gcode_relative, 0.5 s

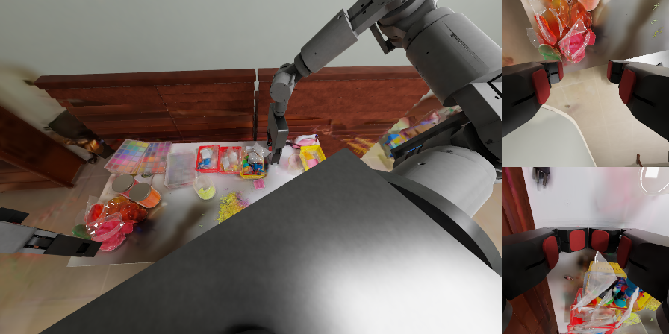R 515 -405 -5, 0 0 -100, -90 44 0, 1. L 447 372 216, -1 2 -100, -71 -70 -1, 106. Base. Head -32 58. Camera 131 -31 726, 44 -28 -85, -53 -85 0

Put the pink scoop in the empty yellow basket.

T1 G91 G1 X44.1 Y-16.2 Z-1.0 A0.2 B-0.2 C-2.9 S0.0
T2 G91 G1 X0.1 Y-0.4 Z0.0
